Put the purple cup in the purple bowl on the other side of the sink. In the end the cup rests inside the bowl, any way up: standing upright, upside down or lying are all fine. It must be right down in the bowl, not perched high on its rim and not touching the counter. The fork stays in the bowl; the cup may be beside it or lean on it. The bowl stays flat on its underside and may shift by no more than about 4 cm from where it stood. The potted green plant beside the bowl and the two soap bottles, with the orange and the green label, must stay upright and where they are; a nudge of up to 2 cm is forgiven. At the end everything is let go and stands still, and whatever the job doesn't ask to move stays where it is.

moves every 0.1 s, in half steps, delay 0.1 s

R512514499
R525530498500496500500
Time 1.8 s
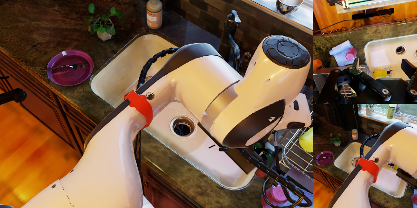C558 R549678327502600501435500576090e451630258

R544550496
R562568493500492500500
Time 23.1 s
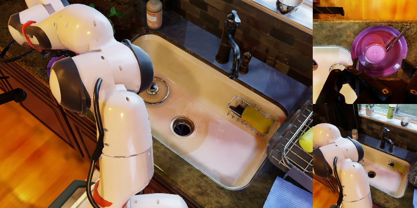C558 R414737452502600501424501564090e473640352

R506446483499494502500
R505482485497494503500
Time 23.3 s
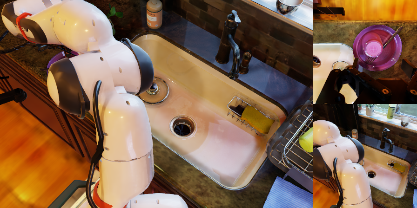C558 R414733452502600501424500564090e473639351

R505500485497494503500
R505502485497494503500
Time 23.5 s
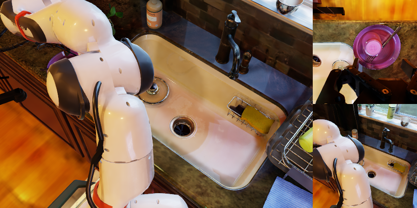C558 R414732452501600501423500564090e473638350

R504502486497496503500
R506500487
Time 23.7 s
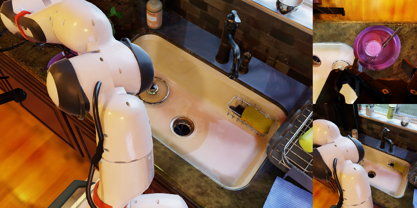C558 R414733451501600500423500563090e474638350

R504498491
R503496493
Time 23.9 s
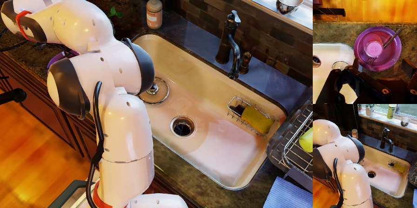C558 R414733451500600499422501563090e474638350

R502494495
R502494496
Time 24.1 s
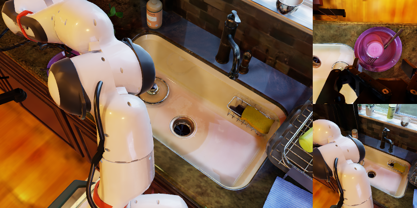C558 R415733450500600499422501563090e474638350

R502494496
R501496498
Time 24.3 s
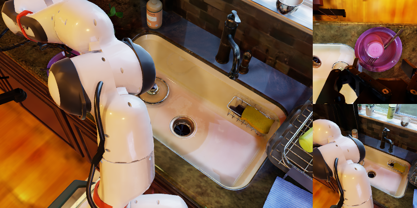C558 R415733450500600499422501563090e474638350

hold
hold
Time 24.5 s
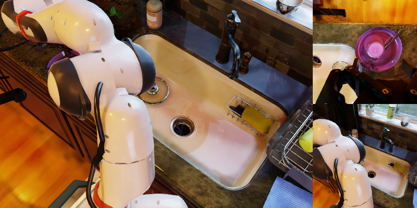C558 R415732450500600499422501563090e474637350

hold
R498502504
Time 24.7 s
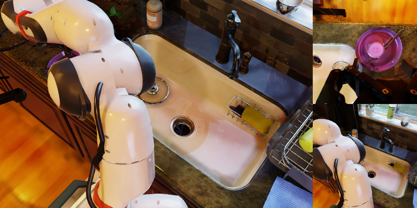C558 R415732449500600499422501563090e474637349

R498502504
R498502504
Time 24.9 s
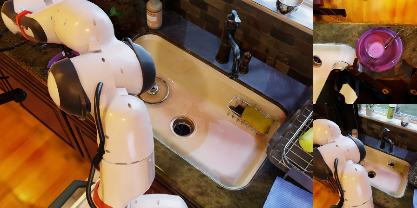C558 R415732449501600499422501563090e474637349

R498502504
R498502504
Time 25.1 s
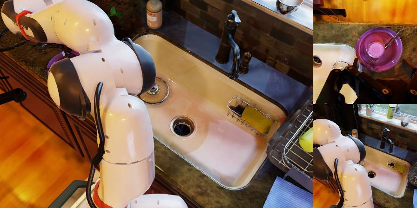C558 R415732449501600499422501563090e474637349

R498502504
R498502504
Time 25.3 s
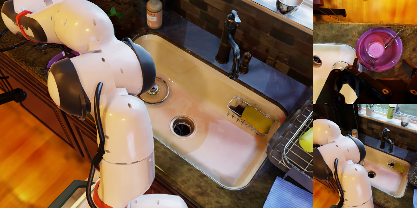C558 R415732450500600499422501563090e474637349

R498502504
hold
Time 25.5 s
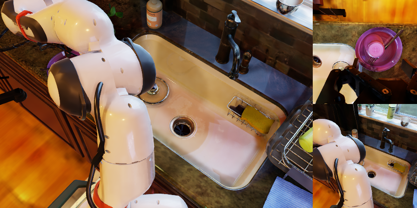C558 R415732450500600500422500563090e474637349

hold
hold
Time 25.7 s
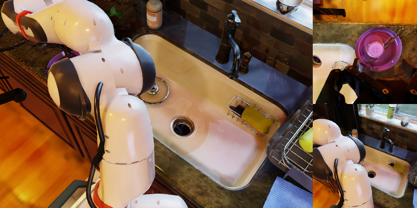C558 R415732450500600500422500563090e474637349

done
